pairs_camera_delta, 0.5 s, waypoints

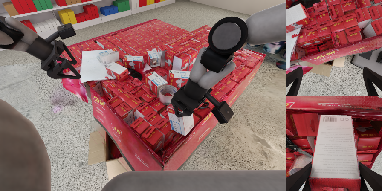R 132 44 461, -9 60 79, -71 52 -47, 56. L -235 -92 486, 53 38 76, 43 66 -62, 89. Base. Camera 500, -1 -69 -73

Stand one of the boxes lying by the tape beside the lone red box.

R: position x=+3 y=+6 z=+8 rotation rx=+0.4 ry=-0.1 rz=-0.2 grip=-2 | L: position x=+0 y=+0 z=+0 | base forward=+0 left=+0 turn_left=+0.0
